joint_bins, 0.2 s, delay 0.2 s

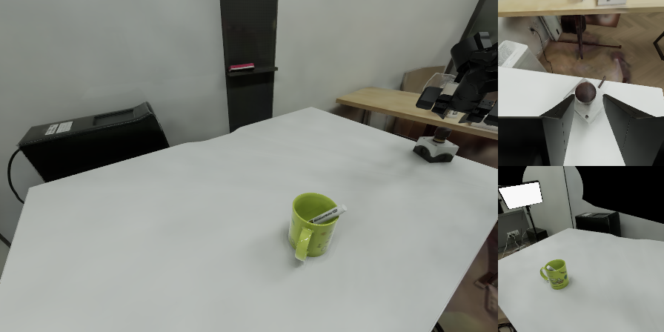R joints -38 143 122 -32 25 33, 439 -440 145, 17 -68 -72, -98 -19 -5, 34. Camera 286 378 381, 69 -45 -56, -55 -83 -2

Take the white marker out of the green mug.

135 127 128 121 128 122 101
